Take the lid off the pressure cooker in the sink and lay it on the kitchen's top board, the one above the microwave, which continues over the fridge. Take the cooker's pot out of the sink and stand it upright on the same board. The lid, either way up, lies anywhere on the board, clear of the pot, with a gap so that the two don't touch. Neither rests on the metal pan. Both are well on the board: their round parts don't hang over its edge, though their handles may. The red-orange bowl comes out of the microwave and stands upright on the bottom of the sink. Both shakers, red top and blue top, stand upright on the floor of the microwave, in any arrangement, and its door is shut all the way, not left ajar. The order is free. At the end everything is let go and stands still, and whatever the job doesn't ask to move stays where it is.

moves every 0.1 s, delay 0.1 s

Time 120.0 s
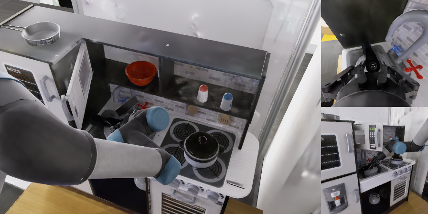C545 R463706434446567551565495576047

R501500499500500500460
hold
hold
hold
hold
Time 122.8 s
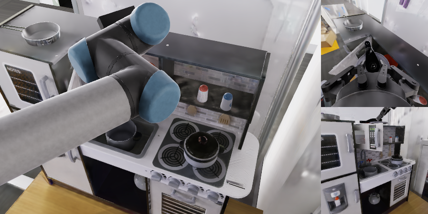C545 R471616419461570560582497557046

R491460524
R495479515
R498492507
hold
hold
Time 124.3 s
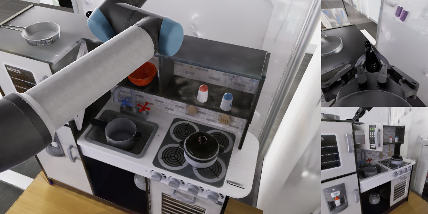C545 R463614466459567562581495559046

hold
R500502500
R500504500
R500505500
R500504500
R500504500
R500504500
R500503500500500500520
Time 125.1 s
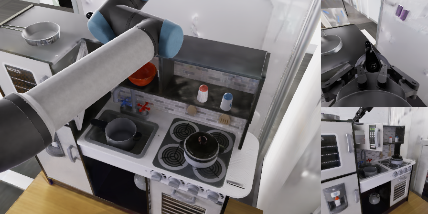C545 R463616466459567562581495559046

R500502500500500500520
R500502500500500500520
R500502500500500500515
R501498497
R503494495
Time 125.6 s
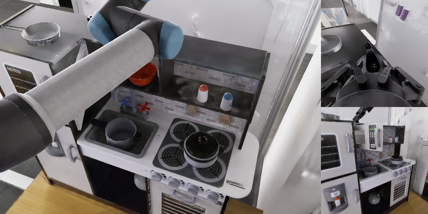C545 R463616466459567562581495559066

R505488492500500500479
R506484490500500500479
R504486492500500500479
R502491496500500500494
R501495499
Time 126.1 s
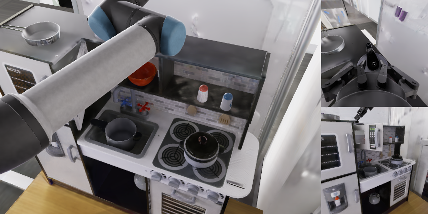C545 R465613463459567561581496559045

R501495499
R501497499
R501497499
R501497499
R500498499
hold
R501499497
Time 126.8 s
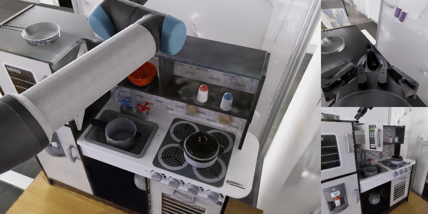C545 R465612463459567562581495559045

R502502488499504500500
R504506476498509500500
R504510463497513500500
R504513453497516499500
R502517445496518500500
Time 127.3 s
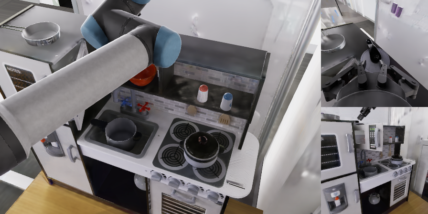C545 R466614453466569564587497549045

R500521440497520500500
R497524439497520500500
R495525442498519500500
R494524449499517501500
R495520459500513501500
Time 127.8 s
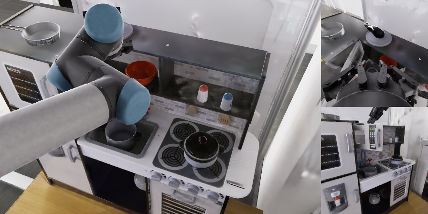C545 R466624427486572568598498522045

R496514474500508500500
R498506488499504500500
R499503497
hold
hold
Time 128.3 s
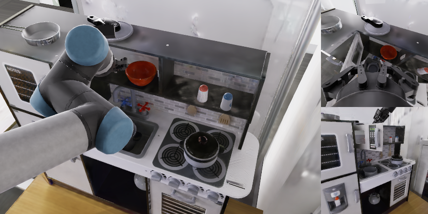C545 R464628418493572569599499511045

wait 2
R504511504499501500500
R516538513497504501500
R529576524494508502500
R537611529490512502500
R536633527489514502500
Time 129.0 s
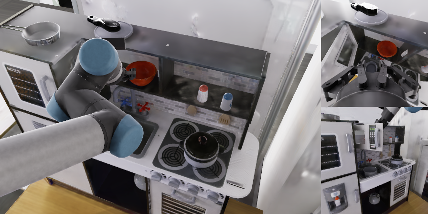C545 R471645424497575566600500505045

R529641520489515501500
R520635510490515501500
R511612502491512501500
R504574498494508501500
R500535498497503500500
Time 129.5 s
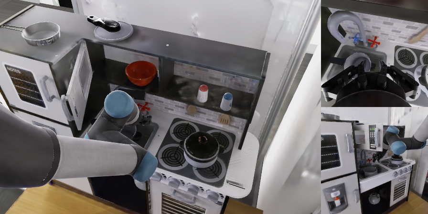C545 R482701430509584553599500483045

R498511499
R499504499
R499503500
R499503500
R499502500
hold
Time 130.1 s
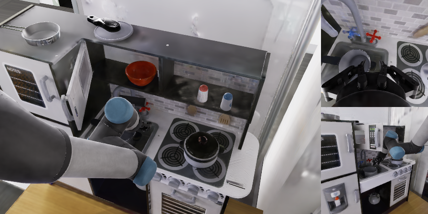C545 R482706430510585552598500481045

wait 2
R500512499500504500500
R499533497500511500500
R498542496500514500500
R498527497500509500500
R500508499500503500500
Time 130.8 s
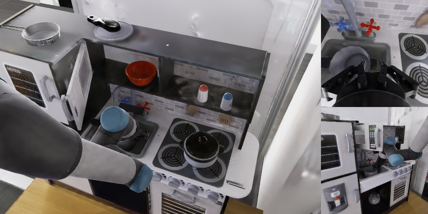C545 R482716429516585550595500470045

hold
hold
hold
R500499500501500500460
R500499500500500500460
R500499500500500500460
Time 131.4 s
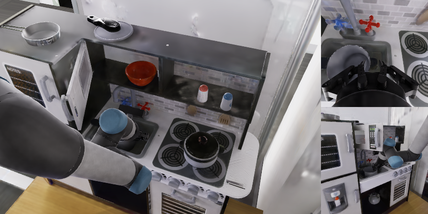C545 R482717429517585550595500469036

R501499500500500500472
R501499500501500500472
R500499500500500500472
hold
hold
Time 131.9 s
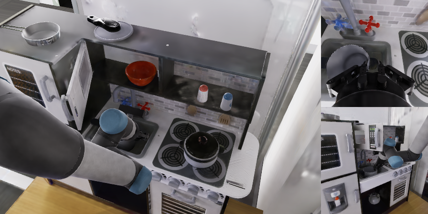C545 R482717429517585550595500469028

hold
hold
R501489499501500498490
R501480498502500496490
R503463496504499492490
R504453494504498491490
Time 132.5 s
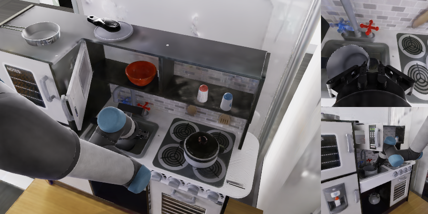C545 R482713428519584551595497469028

R509443489504497491490
R513441486504497492490
R519442480503497495490
R521444478501496497490
R524447473499496501490
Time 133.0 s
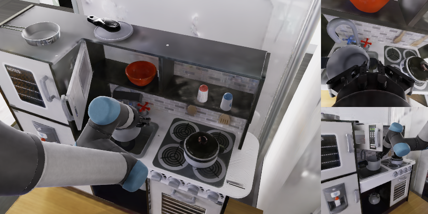C545 R488688422526578557595488473028

R525449472498496503490
R526449471497496506490
R525448471497496507490
R521445473496497507490
R518442475496498506490
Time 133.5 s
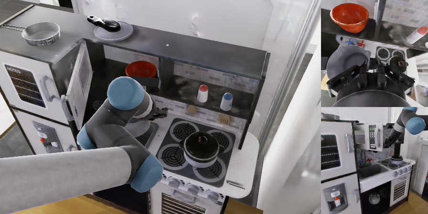C545 R499666409516582555598495479028

R515439482496498505490
R513437486496499505490
R511436494497500504490
R510435498497501503490
R511436506
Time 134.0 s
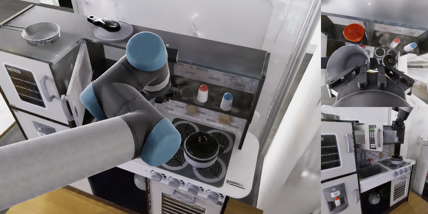C545 R505639403508587549598502481028

R512437509499502501490
R514440515500503501490
R516442518500504501490
R519445522500503501490
R521447524500504502490
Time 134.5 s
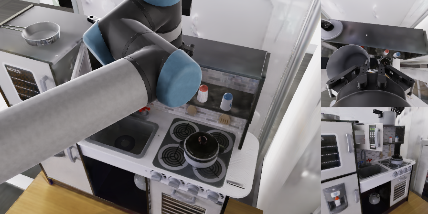C545 R511610408508587548597503477028

R521456523500504502490
R519464521500504502490
R512481513
R505493506
R500502501
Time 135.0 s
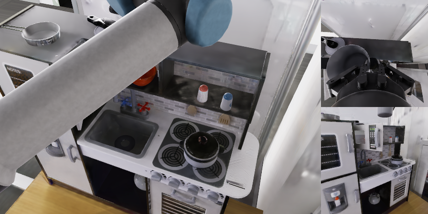C545 R519593416509587548596505472028

hold
hold
R509507514500501499490
R529522543501505496490
R545536570503508494490
R540536566503508494490
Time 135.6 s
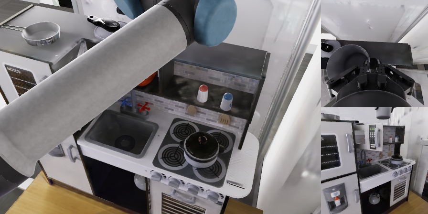C545 R525598426513587548595503469028

R520521536502504497490
R505506510
hold
hold
hold
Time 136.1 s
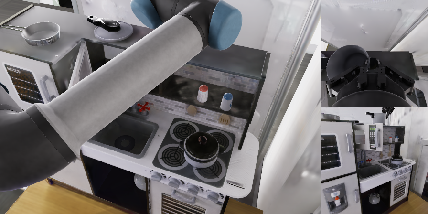C545 R532605438519585549593500464028

hold
R500502501
R500504501
R501505501
R501505501
R500504502
R500504501
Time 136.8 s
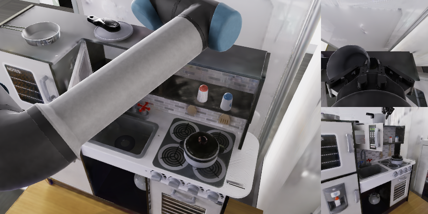C545 R533606439519585549593500464028

R500503501499500500524
R500503500499500500524
R500502501500500500524
R500502500500500500517
R499494497
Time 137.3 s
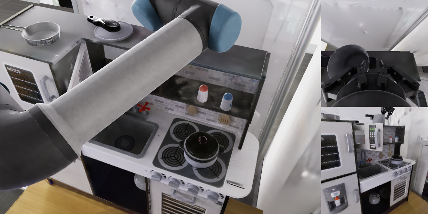C545 R533607439519585549593500464049

R498488494
R496479491500500500488
R496474489500500500488
R497480491501500500489
R499489495
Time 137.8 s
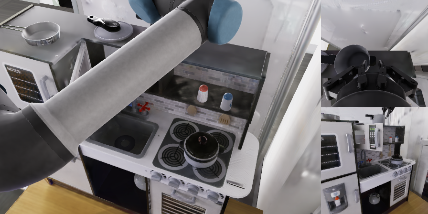C545 R531601436519586548593500464040

R500496498
R500497499
R500497499
R500497499
hold
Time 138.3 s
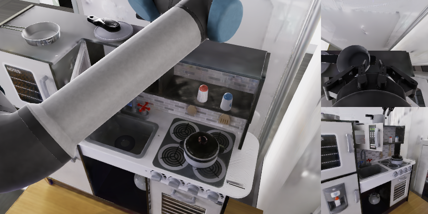C545 R531600436519585549593500464040

hold
R499499499
R495498497502499498500
R490496493504497497500
R484494488506496496500
R479493484507495495500
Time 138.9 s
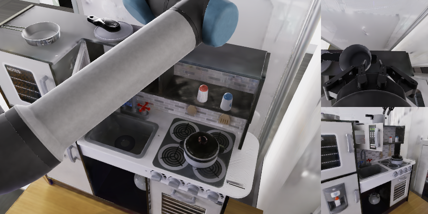C545 R529598434520583552594499466040

R472495480508494493500
R467497476509493492500
R462501472509492492500
R459504470509492491500
R457507470509493491500
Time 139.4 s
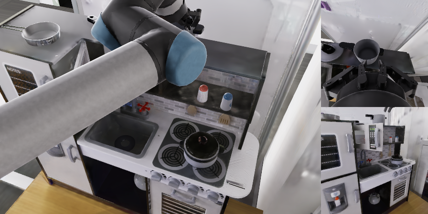C545 R515597423522573565597492475040

R458509470509494491500
R460510472507494492500
R465511476506495493500
R472510482504496495500
R483508488503498497500
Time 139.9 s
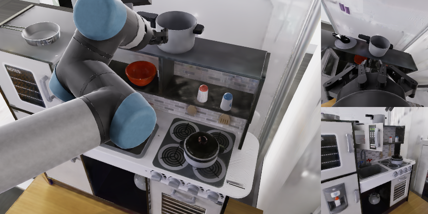C545 R497600411524561575597482483040

R493504494
R499503499
R500502500
R500502500
R500502500
R500503501
R500503501
R500502501
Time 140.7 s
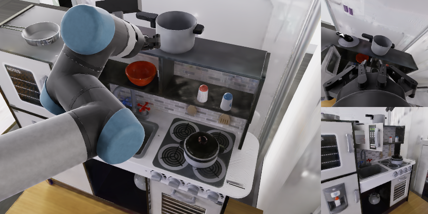C545 R494601409525559577597480484040

hold
R497513510499497499500
R488543532497489497500
R472581556495481494500
R456605568494476492500
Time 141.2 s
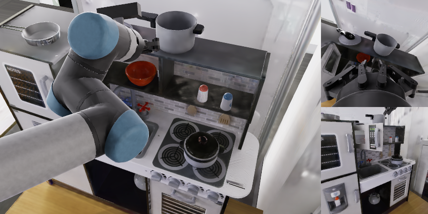C545 R491611415520560577597478492040

R448604561494477492500
R458576540496483494500
R478537518498491497500
R494510504
hold
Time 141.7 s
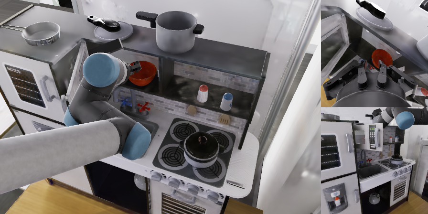C545 R475644435505564577593469519040

hold
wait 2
R502511513
R504532537
R504541547
R502527531
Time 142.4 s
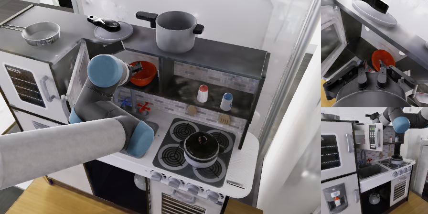C545 R476651442505564577593469520040

R500507510
R500498500
hold
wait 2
R500499500500500500460
R500499500500500500460
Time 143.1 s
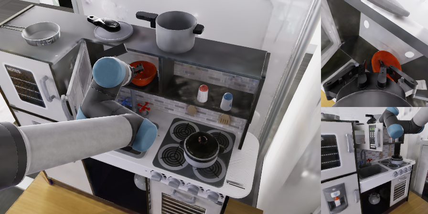C545 R476656447505564577593469520040

R500499500500500500461
R500498500500500500476
R500499500500500500491
R500500500500500500491
R500500500500500500491
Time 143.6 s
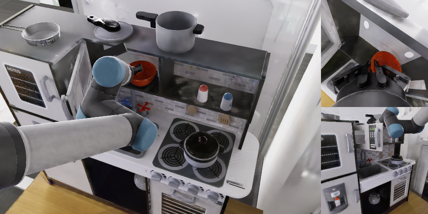C545 R476655447505564577593470520009

hold
R500495499
R499491497
R499492498
R500496499
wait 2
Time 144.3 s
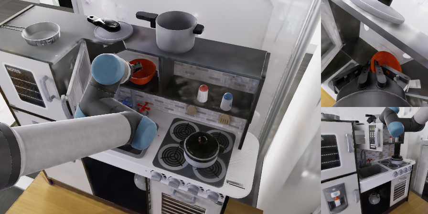C545 R476653447505564577593469520009

hold
R497498493501498500491
R488491477503491501491
R476483457507484502491
R467477444510480503491
R466477446511482503491
R474483461508487502491
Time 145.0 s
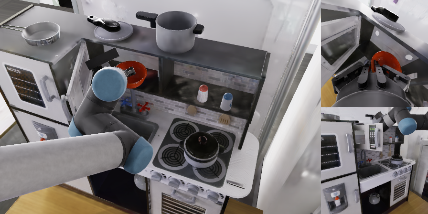C545 R467647432488557581589470535009

R488492482504494501491
R497499495
hold
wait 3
R498527491498499508491
R492569474495498523491
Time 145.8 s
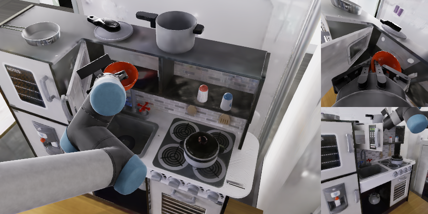C545 R462644424480552583586470540009

R488582466495498530491
R491551477497499520491
R497514493500500507491
hold
hold
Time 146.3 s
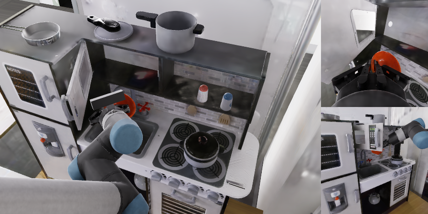C545 R459665415464548580590495543009

hold
R501508503498501500491
R503525509493504500491
R507548518487508499491
R509568526484513498491
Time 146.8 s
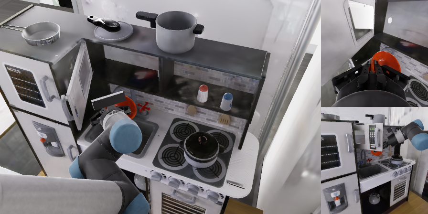C545 R460671417467552579592498540009

R511580530483518497491
R510585531484522497491
R508581528487523497491
R505571523491522496491
R502554516494518497491
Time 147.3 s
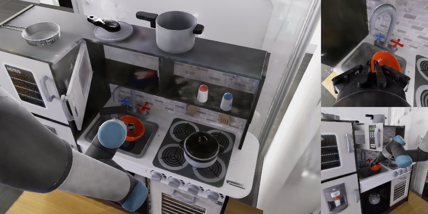C545 R464707429493571570599500510009

R500534510497512498491
R499515505499505499491
R499504503
R499499502
hold
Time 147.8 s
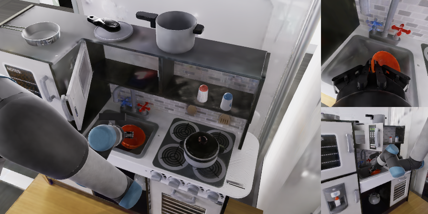C545 R465718433505574567600497497009

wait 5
R500502500
R501504500
R500505500
R500504500
R500504500
R501503500
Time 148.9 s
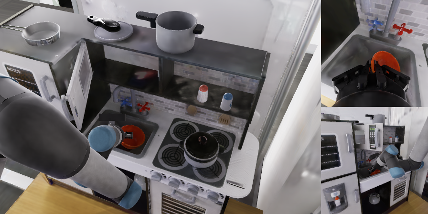C545 R464720433504574567600497497009

R501502500500500500523
R501501500500500500523
R501501500500500500523
R500500500500500500513
R500494497
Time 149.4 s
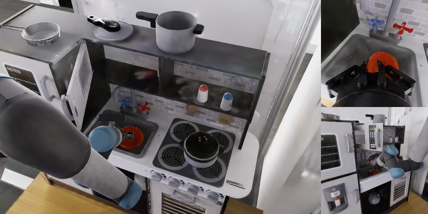C545 R465720433504574567600497497031

R500488493
R500479489500500500529
R499475487500500500529
R499481491500500500528
R500491496500500500515
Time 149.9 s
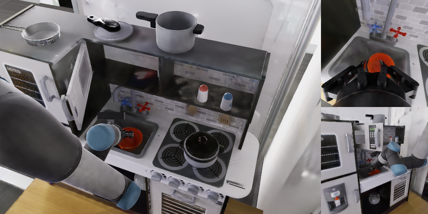C545 R464713430504574567600497497051

hold
hold
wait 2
R500493496502501501500
R501487493503501502500
R505478487506502503500
